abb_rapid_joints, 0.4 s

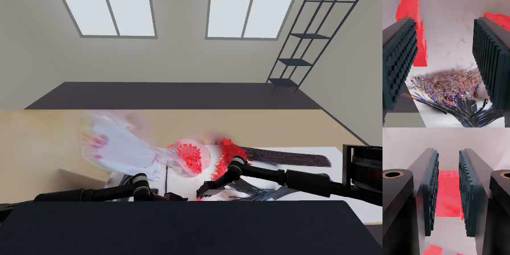R joints -45 60 -84 64 47 49, 332 -68 51, 0 37 -93, 10 -93 -36, 13. L joints 52 59 -93 123 -37 27, 252 -14 75, 1 -55 -83, 100 2 0, 35. Torso joints 404. Base. Camera 105 -2 893, 70 -2 -72, -1 -100 2
T_ROB_R: MoveAbsJ [-45.2,59.9,-83.7,64.3,46.7,49.0], vmax, fine, tool0;
T_ROB_R: g_MoveTo 13.1;
T_ROB_L: MoveAbsJ [52.3,58.5,-93.0,122.7,-36.6,27.2], vmax, fine, tool0;
T_ROB_L: g_MoveTo 35.5;
Set_torso [403.9];
Set_base [0.0,0.0,0.0];

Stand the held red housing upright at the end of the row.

T_ROB_R: MoveAbsJ [-47.2,55.6,-85.8,67.9,41.5,60.0], vmax, fine, tool0;
T_ROB_R: g_MoveTo 9.2;
T_ROB_L: MoveAbsJ [53.2,54.8,-92.2,113.4,-30.8,38.4], vmax, fine, tool0;
T_ROB_L: g_MoveTo 36.9;
